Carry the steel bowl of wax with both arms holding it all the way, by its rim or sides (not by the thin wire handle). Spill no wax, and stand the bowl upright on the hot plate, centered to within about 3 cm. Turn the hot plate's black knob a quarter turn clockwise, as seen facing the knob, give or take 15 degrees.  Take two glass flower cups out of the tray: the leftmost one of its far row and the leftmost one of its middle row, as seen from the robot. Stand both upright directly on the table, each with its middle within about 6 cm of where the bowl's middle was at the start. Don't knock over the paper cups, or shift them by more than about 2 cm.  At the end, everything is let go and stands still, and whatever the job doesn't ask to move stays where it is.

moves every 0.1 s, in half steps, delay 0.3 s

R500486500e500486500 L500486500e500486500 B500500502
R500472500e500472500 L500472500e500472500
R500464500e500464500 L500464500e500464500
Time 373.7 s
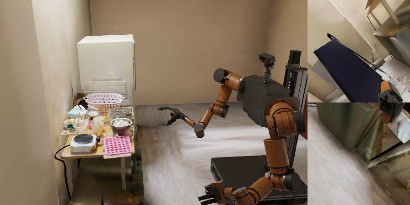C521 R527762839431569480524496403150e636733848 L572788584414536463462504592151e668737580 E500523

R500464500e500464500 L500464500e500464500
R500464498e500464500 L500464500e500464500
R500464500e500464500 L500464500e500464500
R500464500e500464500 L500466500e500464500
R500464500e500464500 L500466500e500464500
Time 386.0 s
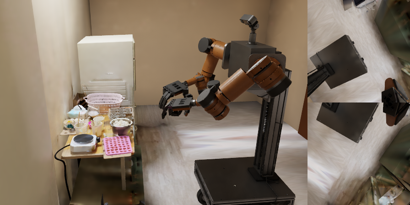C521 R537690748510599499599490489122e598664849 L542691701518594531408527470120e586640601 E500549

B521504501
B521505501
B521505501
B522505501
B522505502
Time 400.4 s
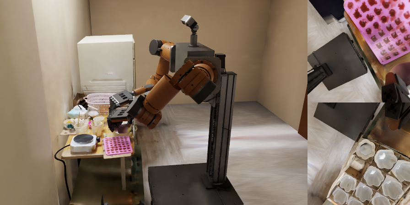C521 R439701722510600501599490492077e497664826 L444702681517594531409527469076e495644581 E500549

hold
hold
R500496498 L500496500
R500492498 L498492498
R499484494 L499484496
R499478492 L499478494
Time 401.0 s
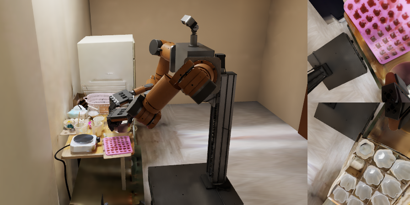C521 R439700721510600500599490492077e497664825 L444701681517594531409527469076e494644581 E500549

R500470488 L497470490
R498464486 L498464488
R495460479 L494460483
R493458477 L491460479
R490462470 L485464474
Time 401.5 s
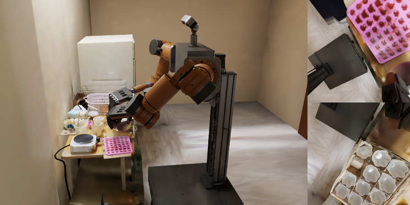C521 R438695720510600501599490492077e496664822 L444695679517594531409527469076e492642578 E500549

R484468466 L482466469
R479474461 L477474463
R477480459 L473482460
R475484457500502500500 L471488458
R473488456 L469490458500502502500
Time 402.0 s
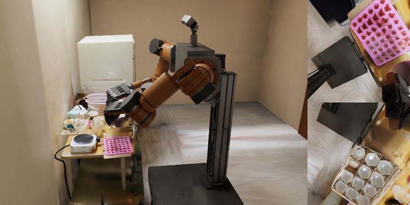C521 R435686713510599501599490492076e492664813 L441686672517594531409527469076e486638571 E500549

R473490456e462482463 L469490458
R473490458e458478466 L471492458
R471488458 L469492458e481464461
R471490458 L469492458e481460461
R473490458498502502500 L469490458
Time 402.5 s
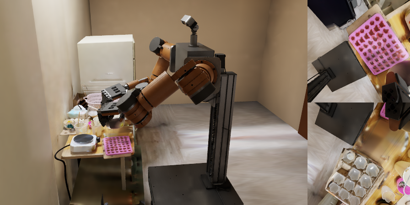C521 R428683702510599501599490491076e485661802 L433684661517594530408526470076e482633559 E500549

R471490458 L469492460
R469492460e458468466 L467492461500502500500
R469492460e453464470 L465492461
R464492463 L462494463
R464492465 L462494465
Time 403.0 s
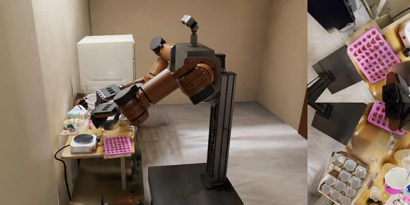C521 R420681691510600500599490490076e479656792 L426682650517594530408526471076e479625549 E500549

R462494467 L460496467
R460494469 L458496468
R459496473500502500500e469462474 L455496472
R457496474e469460474 L455498474
R452496478 L452500478
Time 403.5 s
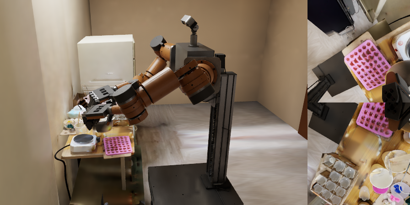C521 R410680682510600500599491490076e471648784 L416681641517594530408526472076e478620541 E500549

R454498480 L452500480
R454500482 L452500482
R454500482 L452500482500502500500e504508497
R454498482 L452500482e504512497
R454498482 L452502482
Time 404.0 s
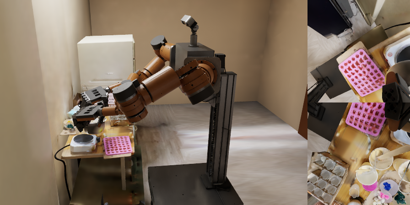C521 R400680676510600500599490489076e466641778 L405681635517594530408526471076e478617538 E500549

R458504484 L458506484
R463508487 L463508487
R475514489 L473516492
R483522494 L482524496
R492524497 L492526499
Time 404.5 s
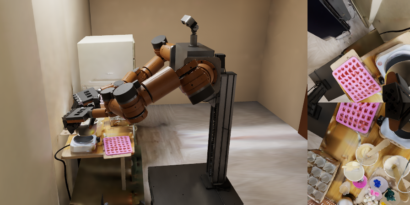C521 R386681671510600500599490489076e465634770 L391682630518594530408526472076e478618539 E500549

R496524499 L496524499
R498520500 L498520500e509524505
R500514498 L500516502e507522505
R500510498 L500512502
R502508500 L500508500
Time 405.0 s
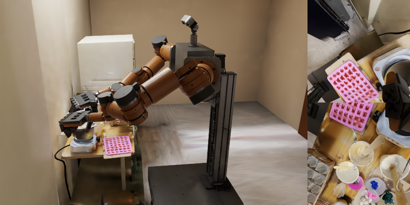C521 R383687670510600500599490489076e468632764 L387687629517594530408526472076e478621542 E500549

R502504500 L502506500
hold
hold
hold
hold
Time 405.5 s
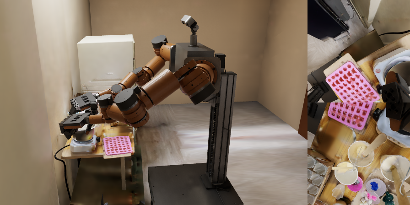C521 R383689670509600500599491489076e470632763 L387690629517594530408526472076e480624542 E500549

R500500500500502500517e502500496 L500498500500500500516
R500500502500502500517e500500500 L500498498500500500516
R501498508500500500525 L501498490500500500525
R502498514500500500519 L504498486500500500519
R502484514500500498513 L509488479500500500513
R501470510500500498506 L512478473500500500506
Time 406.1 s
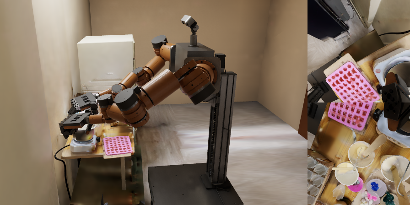C521 R383689670509600500599491489099e469632763 L387689628517594530408526472098e480624541 E500549

R501446508 L517462464
R502430512 L524450455
R524446535498498502487 L546464468504496501500
R545470560497494506487 L569482485510494501500
R558494580499494506485 L587500499512494500500
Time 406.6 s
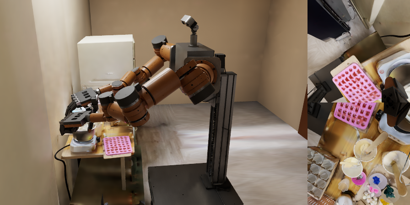C521 R384680674510600501599491489119e463634773 L391683622518594531408527472118e481620533 E500549

R567506587499494506486 L594512506510494499500
R571512590499492506485 L595514512512494500500
R569514592501494506485 L595514512512492500500
R569512590501494506485 L597516513512492500500
R571512590501492504486 L597516515514494500500
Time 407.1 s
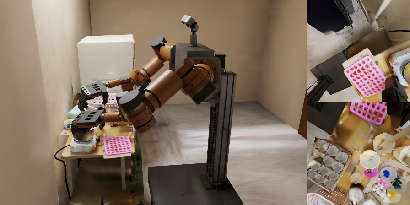C521 R398674691504600500600496495083e461644796 L411680620515590541409529470118e486620523 E500549

R571512592501494504485 L593508516510496503500
R569512590501494506485 L595508516510494503500e442468589
R562522583501494506491 L581518529510496503500
R556534578501494506490 L567528541510496501500
R537546557 L536544551510494499505
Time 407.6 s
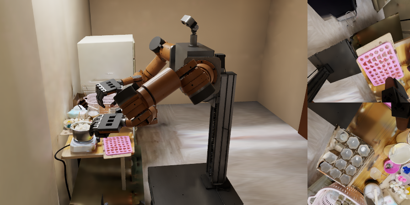C521 R417677715498600501600502501045e469651823 L436683623511584554412533466118e482619531 E500549

R519556541 L508552562508496499505e511554568
R510558532502498502500 L494552564506496499500e511544570
R509558527 L490550565506496501500
R507558525e522502519 L490550563508496501500
R507558523e520502515 L490550561508496499500
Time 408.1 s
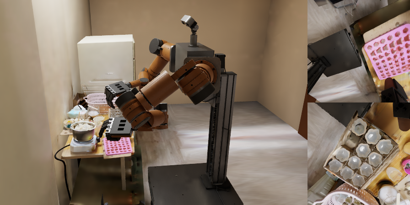C521 R428687730494600500600506505034e480651841 L446693636507579561413535465123e481630549 E500549

R507552523 L491546555506496499505
R505548521 L491542551504496501505
R502532514502498502500 L494530535
R501520510 L497518522502498500500
R501510506 L499508510
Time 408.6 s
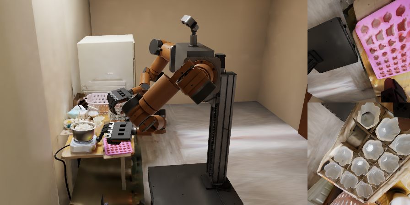C521 R430701736494600500600506505034e484651846 L443705652504574567414537464127e488641564 E500549

L502504502
hold
hold
hold
L498500504488500498500
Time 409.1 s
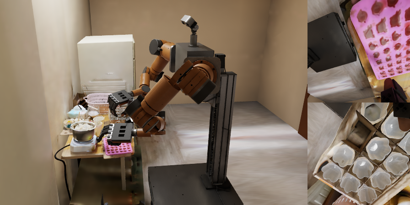C521 R431705738493600501600507506034e484650847 L442709656503574568415537464128e491644570 E500549

L495502509476500497500
L489498521462500495500
L485498526450500494500
L484494530450500494500
L486498528452500494500
L491504521474500497500e515498542
L498510514e519516512
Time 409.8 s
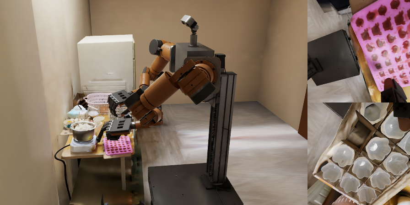C521 R430705738493600501600507506034e484650847 L440710659507592538416526452128e489639578 E500549

L502516500
L500510500
L500508500
L500506502
L499502508
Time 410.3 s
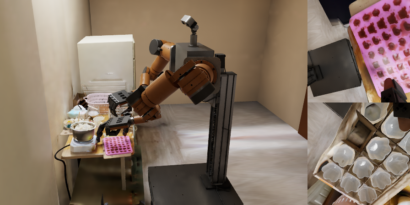C521 R430705738493600501600507506034e484650847 L438712663509597523416520449128e491637587 E500549

L500500512e515514506
L500500514e517516506
L500502514
L498500514
L498500514
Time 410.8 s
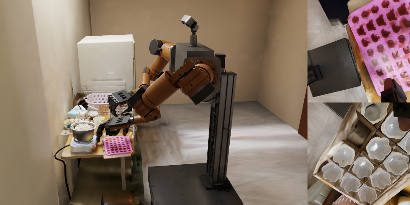C521 R430705738493600501600507506034e484650847 L438713665509597522416519449128e493639589 E500549

L498502516
L498504516e519512512
L501492508e510512499
L502482498
L501478494
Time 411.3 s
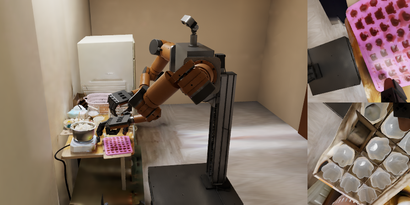C521 R430705738493600501600507506034e484650847 L437713669509597522416519449128e495639591 E500549

L499480490
L500490486
L502500482
L503508474e503516474
L504512468e504520468
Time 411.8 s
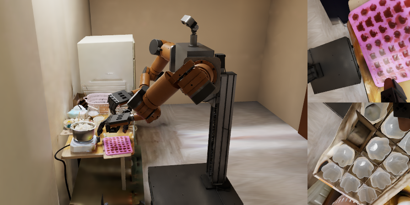C521 R430705738493600501600507506034e484650847 L438709668509597523417520449128e494640589 E500549

L503516480
L501516496
L500512500
L500508500
L500508502
